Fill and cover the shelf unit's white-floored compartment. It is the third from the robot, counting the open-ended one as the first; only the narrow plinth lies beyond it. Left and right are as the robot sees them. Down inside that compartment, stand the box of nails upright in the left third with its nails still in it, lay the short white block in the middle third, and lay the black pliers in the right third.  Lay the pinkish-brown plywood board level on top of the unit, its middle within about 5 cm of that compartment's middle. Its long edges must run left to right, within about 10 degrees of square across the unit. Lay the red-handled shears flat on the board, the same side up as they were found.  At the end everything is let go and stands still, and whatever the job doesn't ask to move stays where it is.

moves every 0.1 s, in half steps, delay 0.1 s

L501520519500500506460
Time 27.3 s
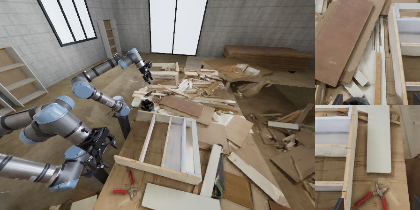C540 R448631309547588492482501402087 L487628488549587490481499402088

L502540540498502511460
L503578576498504524460
L503608606497506533490
L503632629496506540460
L502648644495506544460
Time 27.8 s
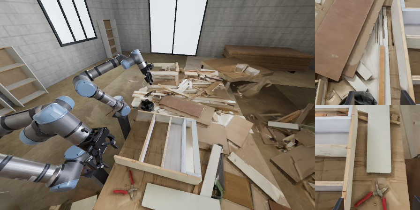C540 R448631309547588492482501402087 L487638498540591489480497402048

L503656651494506547470
L502662655495508549470
L501664658495508549479
L501664658495508549492
L503662652495508544500
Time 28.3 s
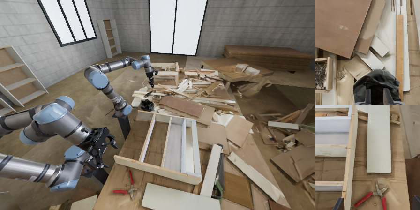C540 R448631309547588492482501402087 L488662521515598485478489403018

L505660645495506543500
L508662629495506534500
L508662619496504529500
L512664600499504520500
L513666587499502513500
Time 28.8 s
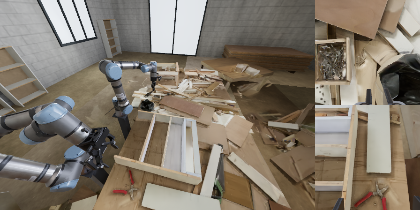C540 R448631309547588492482501402087 L489685541496598483478483404018

L510646567498502507500
L509626552
L506588534
L503556520
L502530510
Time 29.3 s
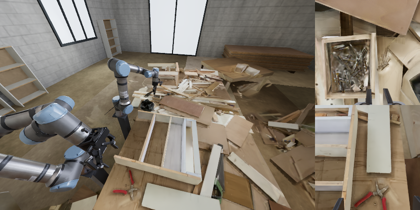C540 R448631309547588492482501402087 L491704549493598482478481404018

L500516506
L499506503
hold
L499496498
L499494498
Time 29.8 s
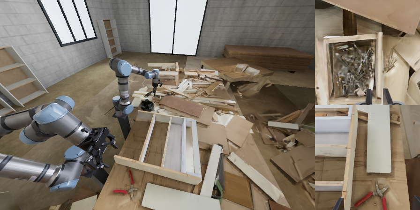C540 R448631309547588492482501402087 L491707550493598482478481404018

L499494498
L499494498
L502494499
L502496499
L503496501
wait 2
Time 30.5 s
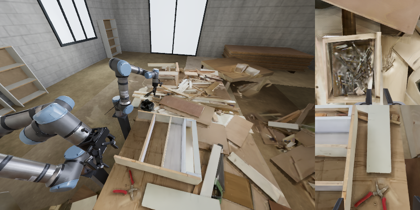C540 R448631309547588492482501402087 L491706550493598482478481404018

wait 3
L514514491
L527528481497500499500
L534536477495500498500
L535542474493500498500
L528542477495500498500
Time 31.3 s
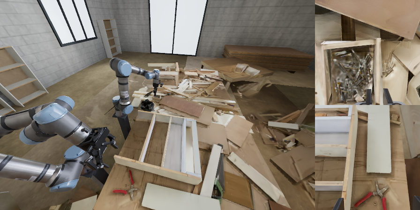C540 R448631309547588492482501402087 L494709548494598482478481404018

L518540480
L511538483
L503538486
L500530489
L500522494
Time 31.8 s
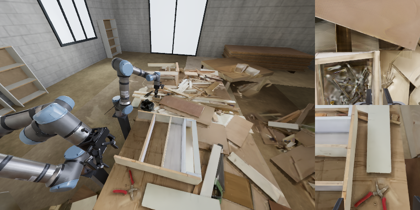C540 R448631309547588492482501402087 L496714546495598480478480405018

L499514496
L499508496
L499506496
L499504496
L499504498
hold
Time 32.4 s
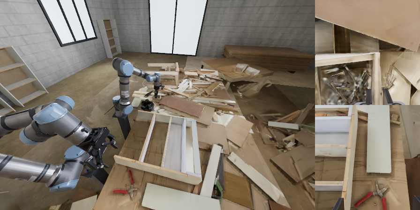C540 R448631309547588492482501402087 L496715545494598480478479405018

hold
hold
hold
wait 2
L500498500500500500482
L500498500500500500482
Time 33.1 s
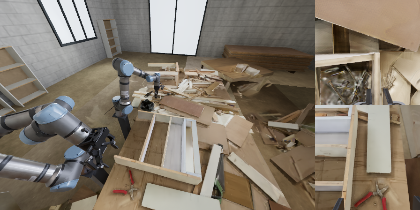C540 R448631309547588492482501402087 L496716545494598480478479405018

L500498500500500500482
hold
L500500500500500500493
L500500500500500500493
L500500500500500500493
hold
L496478506
L493458511
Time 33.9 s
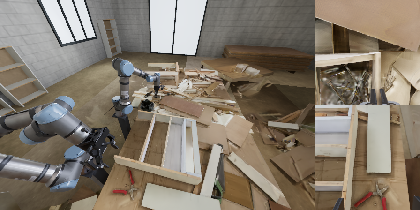C540 R448631309547588492482501402087 L496716545494598480478479405008

L493434509
L494418507
L499394492
L503374480
L516368451
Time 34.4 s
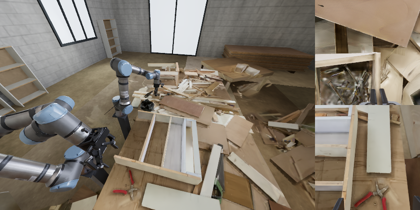C540 R448631309547588492482501402087 L495704546494598479478479405008

L528370426504502499493
L543394392506502498493
L555418366507504497493
L567446341510504498493
L577466322512504498493
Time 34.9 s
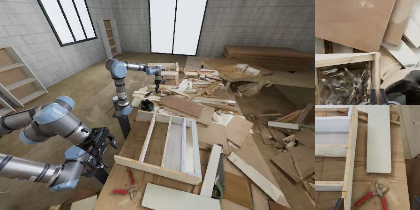C540 R448631309547588492482501402087 L501688532494598482477481405008

L583480309512504498493
L587486303514504497493
L588490301514504497493
L587494299514504497493
L589496296514504497493
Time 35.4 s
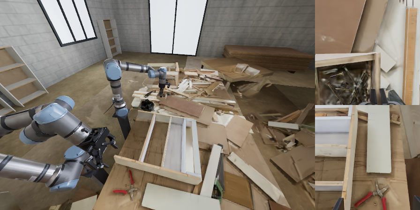C540 R448631309547588492482501402087 L514685503495599488474488404008

L589496296514504497493
L589498296514504497493
L590498296514504497493
L590498296514504497493
L590498296514504497493
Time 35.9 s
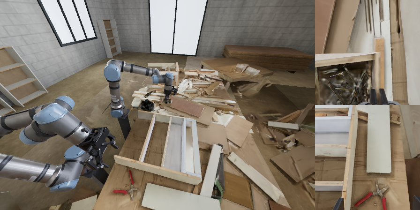C540 R448631309547588492482501402087 L527685473496600496472495404008

L589498296514504497493
L588498294512504498493
L578500307512504498493
L568500317510504498493
L553504327508502499493
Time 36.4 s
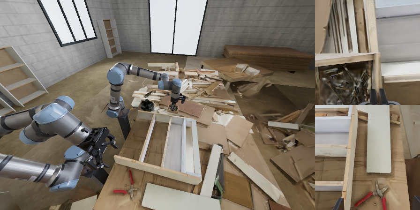C540 R448631309547588492482501402087 L540684443497600502470501405008

L539508334506502500493
L523512338
L511514340
L503514358
L498514375
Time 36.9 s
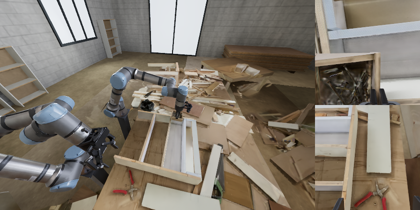C540 R448631309547588492482501402087 L545685418498600505470504405008

L497512412
L498508443
L499506468
L501504485
L502504493
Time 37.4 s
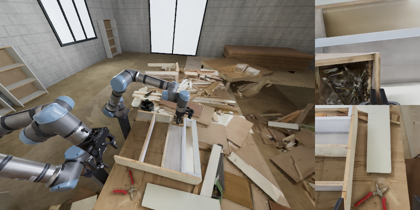C540 R448631309547588492482501402087 L544686408498600505469504405008

L500504496
hold
hold
hold
hold
